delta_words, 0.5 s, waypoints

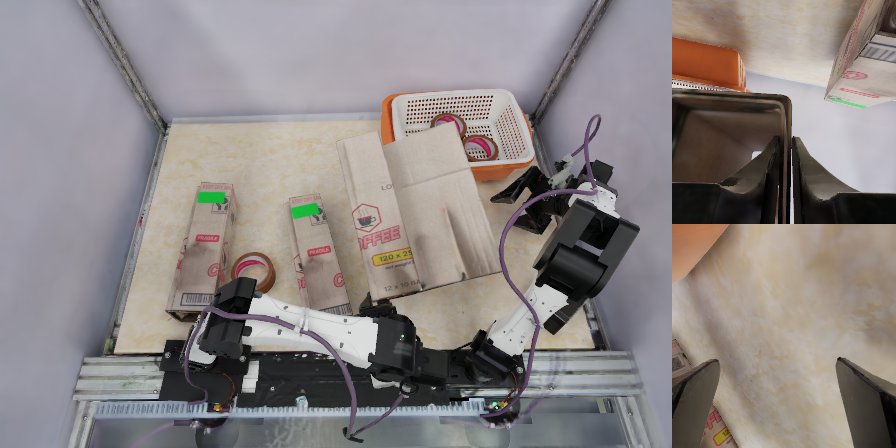R 404 887 534, -42 71 57, 66 67 -35, 86. L 54 786 266, 1 78 63, -97 15 -17, 7. Camera 961, -2 87 49, 100 3 0

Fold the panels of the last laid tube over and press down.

R tipaway 0 open 1 L right 30 down 99 near 27 tipnear 15 cw 7 tipleft 7 close 7
